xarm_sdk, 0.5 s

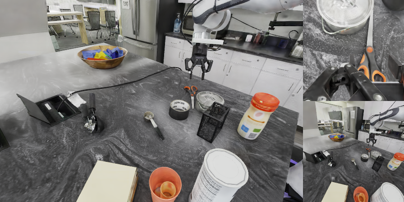R 541 -147 92, -23 48 -85, 88 47 2, 57. Camera 365 584 436, 43 -70 -58, -84 -54 3
arm.set_servo_cartesian([540.7, -146.6, 91.7, 178.6, -31.9, 118.8])
arm.set_gripper_position(553)

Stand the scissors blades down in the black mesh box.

arm.set_servo_cartesian([548.5, -146.7, 88.4, 180.1, -35.4, 111.6])
arm.set_gripper_position(559)
